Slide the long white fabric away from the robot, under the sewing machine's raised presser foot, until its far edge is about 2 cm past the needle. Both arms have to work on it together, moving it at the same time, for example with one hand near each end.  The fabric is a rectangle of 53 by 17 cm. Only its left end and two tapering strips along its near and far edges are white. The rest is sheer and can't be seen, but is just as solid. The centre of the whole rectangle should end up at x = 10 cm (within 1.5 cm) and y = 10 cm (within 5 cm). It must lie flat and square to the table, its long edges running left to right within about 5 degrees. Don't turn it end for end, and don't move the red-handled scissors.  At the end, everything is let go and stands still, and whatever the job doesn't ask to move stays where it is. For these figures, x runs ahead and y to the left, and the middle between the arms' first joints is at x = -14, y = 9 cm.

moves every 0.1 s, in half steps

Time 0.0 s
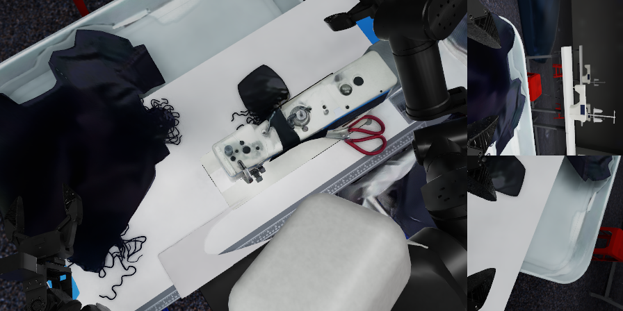C580 R559697377452582532557501582093e604675288 L397695272471524593596501529092e482691160

R509484480504496506460 L512506493496502500460
R521468461506492510460 L527514486493504501460
R528460451507492512460 L535518481491506500460e493480444
R527460447507492512460e557502454 L540520481492508498460e489474435
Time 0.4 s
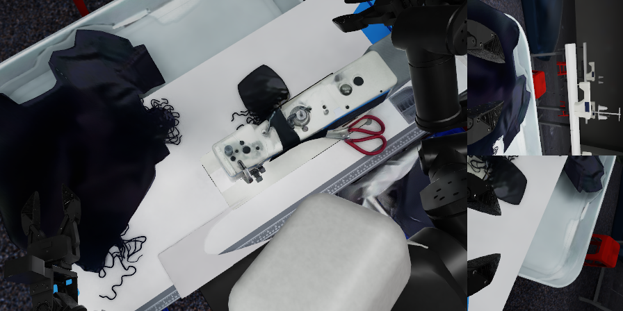C580 R562690369444576533552502585051e609677282 L401697270474528592596502527050e482689155

R528460445507490512460e560498453 L539522479490508502460
R535460446507492508460 L538522480491506500460
R531464444507492508468 L538520480491506500468e496476452
R526466439506492510482 L538520480491506500483e492470447
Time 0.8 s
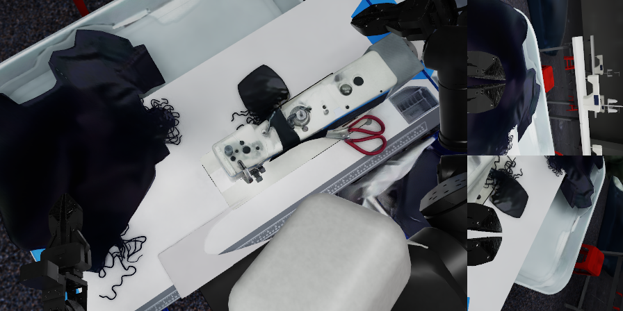C580 R568683358437571532546501589002e617678272 L408701265477533591597504523002e482684146

R529472439505494509500e538500443 L541522479489506499500
R529476439505494509500e542496440 L542520482489506499500
R533478436504494506500 L540518481491506500500
R531484435504494506500 L538520480492506498500e498472462
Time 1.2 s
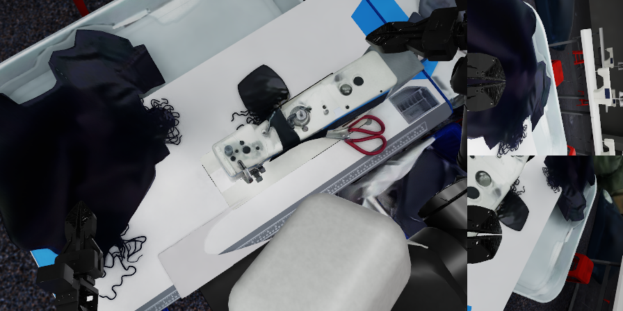C580 R573678345431565530541501591000e623679260 L416705262481539590598505519000e484680139

R527488433504494506500 L538520480492506498500e495470460
R527490433502496505500e516500428 L539520479491506500500
R526494431502496505500e518496424 L541520479491506500500
R527500429501496503500 L540520481491506500500
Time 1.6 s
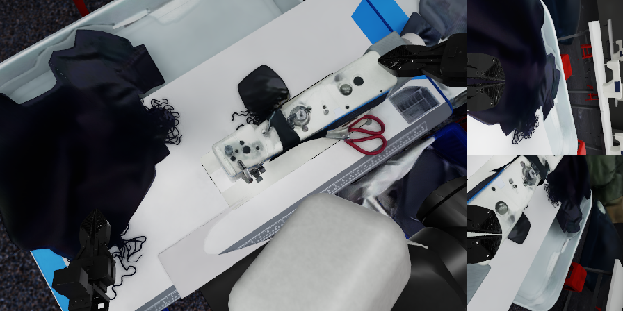C580 R577676331426562528536501593000e624680246 L423708257484545588599505515000e484675132

R526504431500498504500 L538518480492506498500
R519508432 L538520480492506498500e498472471
R517516431498498504500e490494409 L539522479492506498500e497470470
R514518429e488488408 L541520479492506498500
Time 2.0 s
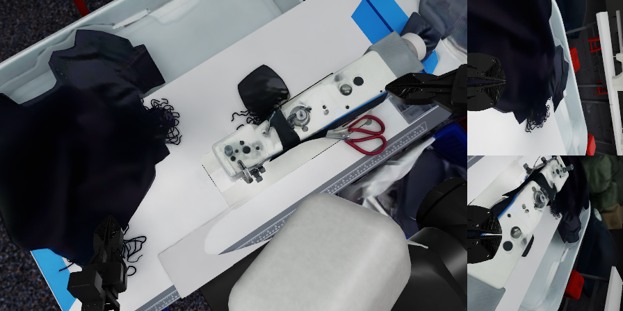C580 R581678316424559526534503594000e621680230 L430712253488550586599505511000e485670127

R510530436496500503500 L541520479490506498500
R500540438 L538520480490506498500
R495544440497502505500e468476403 L538520480492506498500
R487550452497504505500e522420382 L538522480492506498500
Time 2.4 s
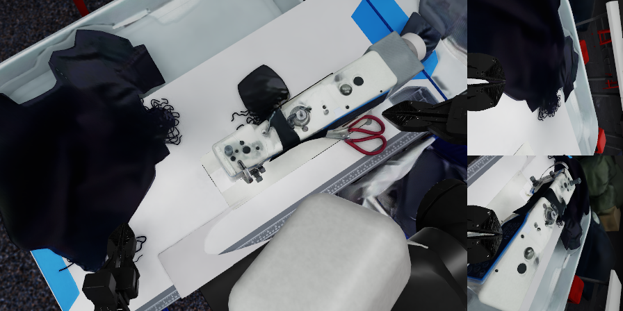C580 R580685306422557527534503594000e616675211 L438716249491555583600505507000e486666124

R484562459495504502500 L538524480492504498500
R482570454493504501500 L536522480491504500500
R475568459494506504500e540394435 L538524480492506498500
R475572459494506504500 L536524480492506498500
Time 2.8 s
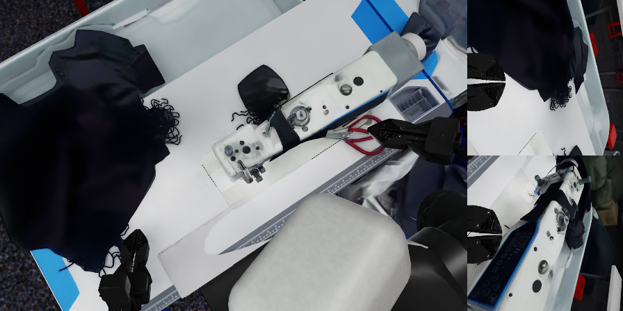C580 R575697300422555530538504592000e624656195 L444721245494560580600505504000e488662121

R471570464496504505500 L536526480490506498500
R468566469497508505500e512454479 L536526480490506498500
R464566472500510504500e511460485 L534526480492504498500
R464568468498508504500 L534528480493504497500
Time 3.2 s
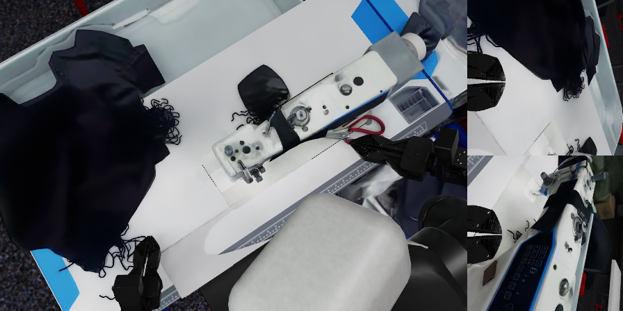C580 R569710295423553535544504590000e626648191 L451726241497565576600504501000e488659118

R464564469500508504500 L534528480493504497500
R463562476502510505500e500492496 L532530480492504498500
R462564473500510504500e503494499 L534532480492506498500
R460564472501510503500 L532532480492506498500
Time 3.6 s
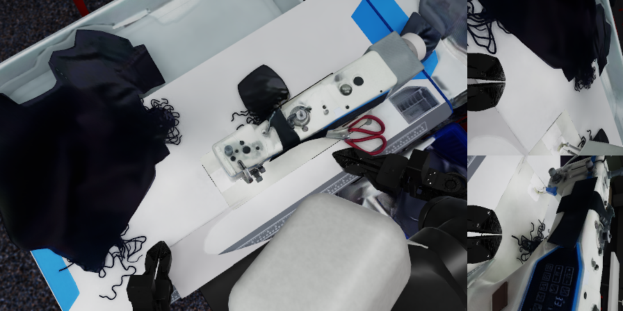C580 R562723291425551542550502586000e625647190 L457732238500569573600503497000e488657117

R459562474501510503500 L530532479492504498500
R461554479503512504500e497512505 L529530481493504497500
R474536485501506503500e517502515 L521522488495502497500
R477530483499502502500 L516518490496502500500
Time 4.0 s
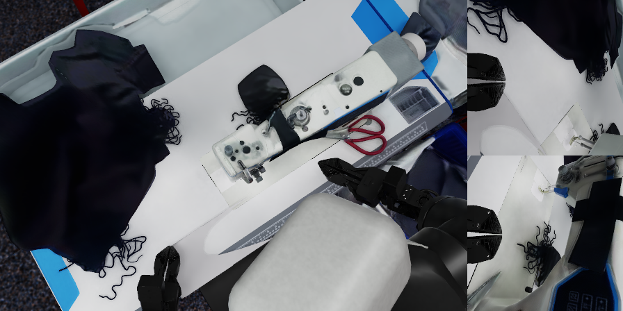C580 R556732287427549548556502583000e624649190 L461736235502571570600501495000e487655116

R480528486502506501500 L516516490496502500500
R479528488502506501500e516506517 L517516488
R482524491502504501500e534502527 L513514491496502498500
R484518488 L511514492
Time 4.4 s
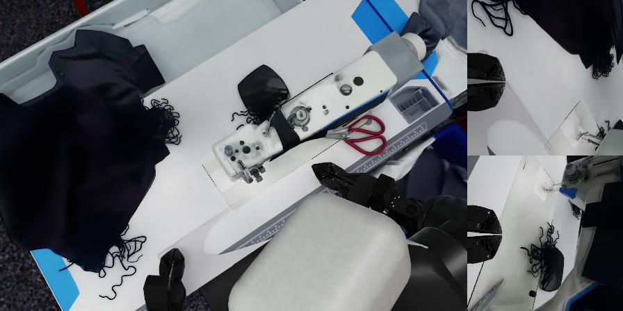C580 R553737286429548551559500581000e627650193 L464739233503573568600501494000e487655116

R487516490499502502500 L507510494
R491510496e526500525 L506508496498502499500
R493510497e537498533 L507506494
R491510491500500500500 L506506496
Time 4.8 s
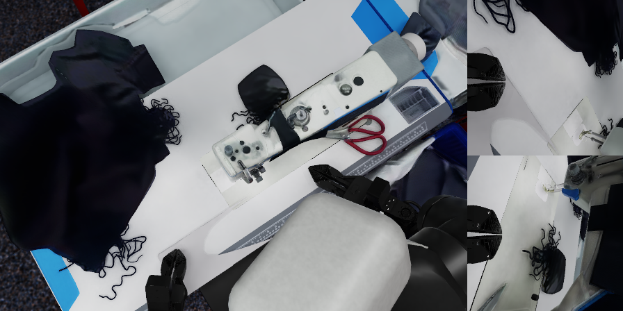C580 R552739285430548553560500580000e631650197 L465740232504573568600500493000e487655116

R493510492 L506506496
R491510496e528500531 L504508495498500499500
R494506499e538498542 L504506495
R494504493 L504504497
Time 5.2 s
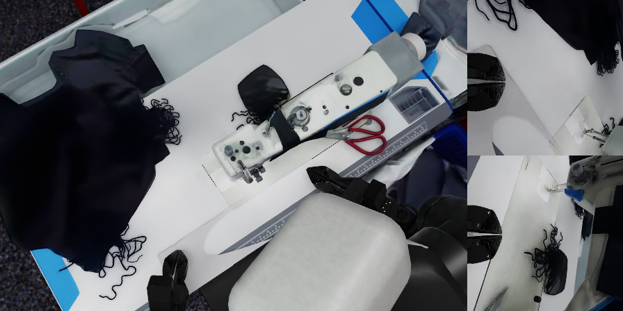C580 R551741284430548553561500580000e634650201 L465741232504574567600500493000e487655116

R495502496
hold
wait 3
R500504500 L500504500
R500508500 L500508500
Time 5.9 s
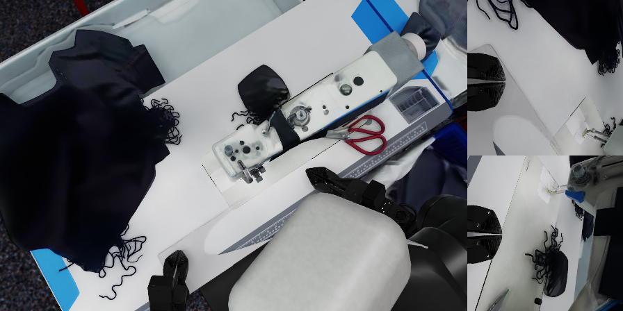C580 R550742284430548553560500580000e635651202 L466742231505574567600500493000e487655116

R500508500 L500510500
R500508500e518502526 L499510502
R500510500e520502532 L497510501
R497510496 L497508501
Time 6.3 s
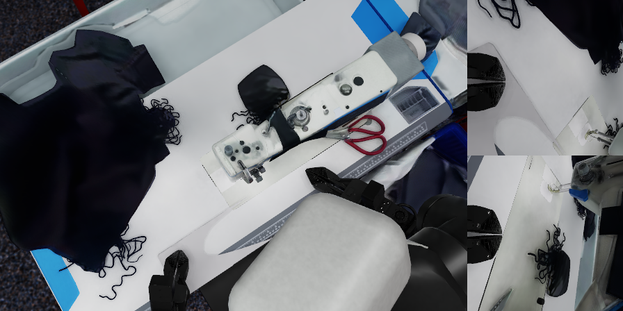C580 R550743284430548553560500580000e637652206 L466744231505574567600500493000e487656116

R496508498 L499508502
R500508500 L499510502
R500508500 L499510502
R500510500e507506514 L499510502
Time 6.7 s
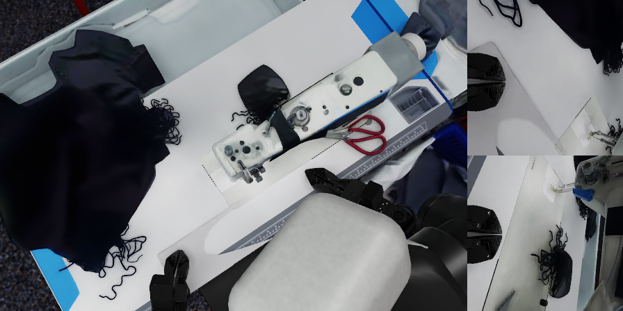C580 R550745284430547553561500580000e637653206 L466746232505574567600500493000e487656117

R497510501e508506517 L499510502
R500500500 L500500500
R500500500 L500500500
hold
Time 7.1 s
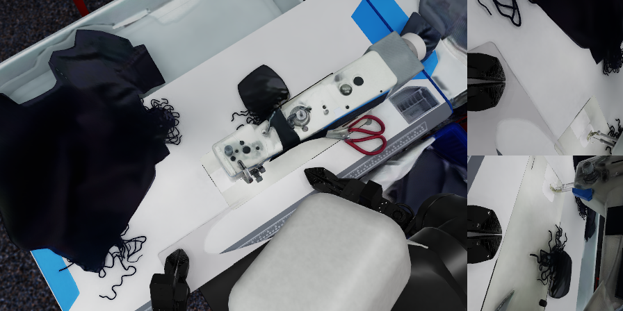C580 R550745284430547553560500580000e638653208 L466746232504574567600500493000e487657117

hold
hold
R504508502 L498508499
R505514503 L495514497
R502514505 L492514498
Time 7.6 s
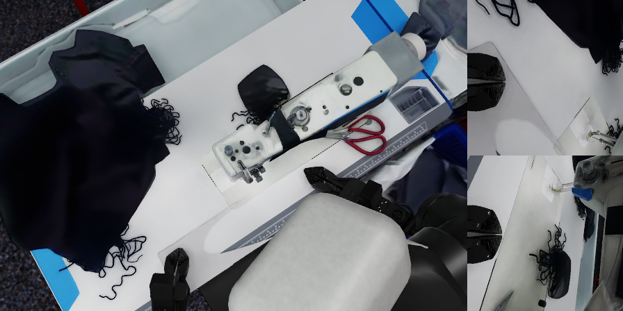C580 R550745285429546553560500580000e638654209 L466746233505573568600500493000e486657117

R501512507 L490512498
R499512506 L489510499
R499512506 L487510498
R499510506 L485510499
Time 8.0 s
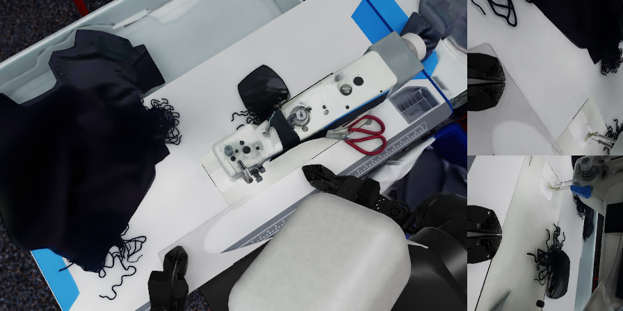C580 R549746287429546553560500580000e637655209 L465746234505573568600499493000e486659118

R497510505 L485510499
R497510505 L485510499
R497510505 L482508500
R497510505 L479508501
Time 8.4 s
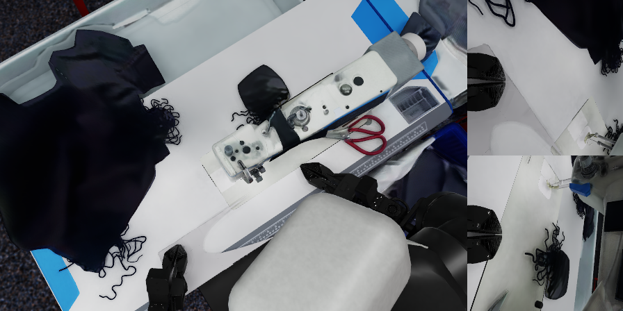C580 R547746288429546553560500580000e637656210 L464746235507573568600498492000e485660119

R497510507 L479508503
R496510509 L478508500
R498510504 L485512495
R498510504 L485512495
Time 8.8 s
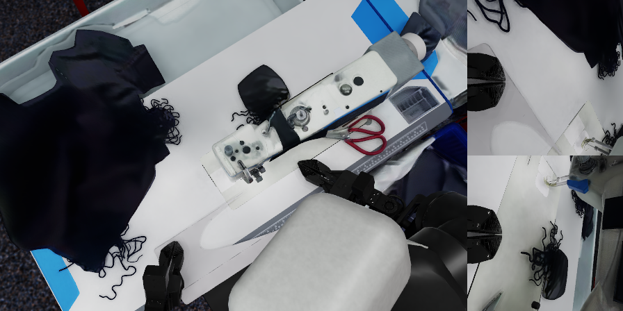C580 R546746290429546553560500580000e636657211 L462746237505573569600500493000e484662120

R498510504 L484510497
R496510503 L484510497
R496510503 L484510497
R494510508 L482510500
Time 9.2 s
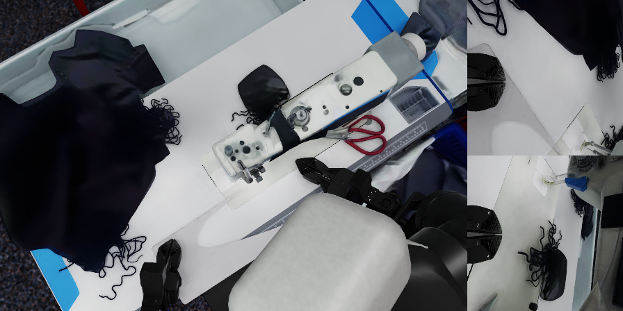C580 R544746292429546553560500580000e636659212 L460746239505573568600500493000e482663121

R490510513 L478510505
R482508520 L471510510
R477508525 L465508514
R474508527 L460508519
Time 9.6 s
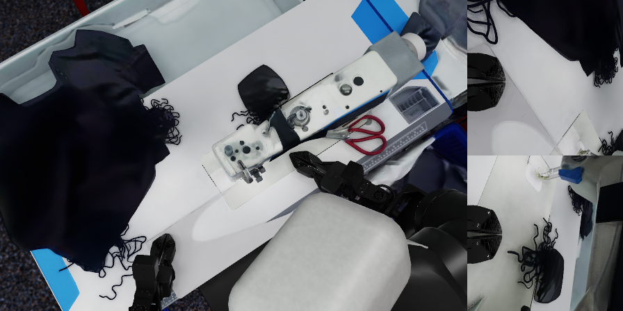C580 R539745296429546553560500580000e635662214 L456746243506573568600499492000e479667125

R474508527 L462508520
R485506517 L473508511
R489508515 L477508507
R489508515 L479508508
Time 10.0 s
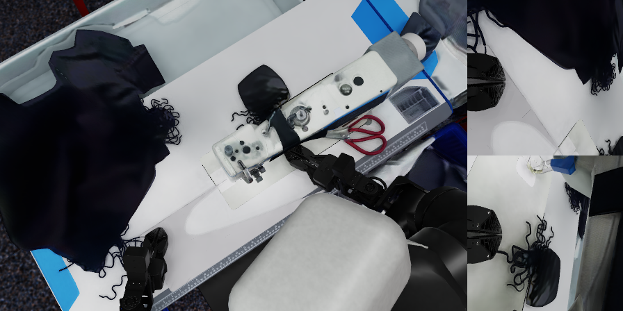C580 R535745301429546553560500580000e633666216 L451746246505573568600500493000e476670128

R489508515 L479508508
R492508512 L482510505
R497508507 L487508500
R497508505 L487508498
